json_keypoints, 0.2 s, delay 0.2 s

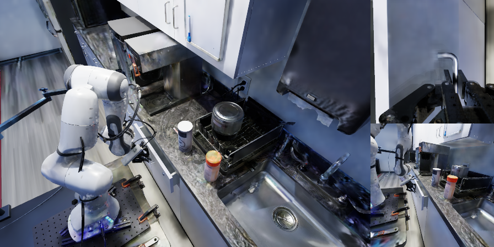R 321 202 78, 51 -32 -80, -83 3 -55, 14. Camera 104 -521 1127, 40 58 -71, 83 -56 0
{"arm": {"points": [259.2, 240.5, 173.5, 334.6, 201.5, 87.0, 306.6, 202.6, 68.6]}}

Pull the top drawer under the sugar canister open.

{"arm": {"points": [240.2, 237.6, 174.8, 305.1, 201.1, 80.1, 287.7, 201.5, 70.2]}}
